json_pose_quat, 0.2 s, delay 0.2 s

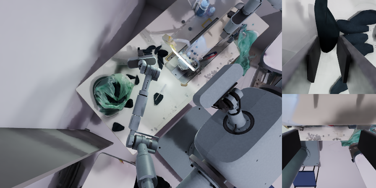R 313 -418 313, 0 -1 -100, -2 -100 1, 88. L 585 -73 33, 39 -32 -86, -59 -81 4, 24. Camera 257 237 1312, 12 -12 -99, -69 -73 0
{"right": {"position": [0.313, -0.418, 0.313], "rotation": [0.005, 1.000, -0.010, -0.001], "gripper": 0.088}, "left": {"position": [0.585, -0.073, 0.033], "rotation": [0.097, 0.920, -0.293, 0.242], "gripper": 0.024}}

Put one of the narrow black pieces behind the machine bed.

{"right": {"rotation": [0.005, 1.000, -0.009, 0.000]}, "left": {"position": [0.586, -0.074, 0.027], "rotation": [0.096, 0.919, -0.295, 0.243], "gripper": 0.019}}
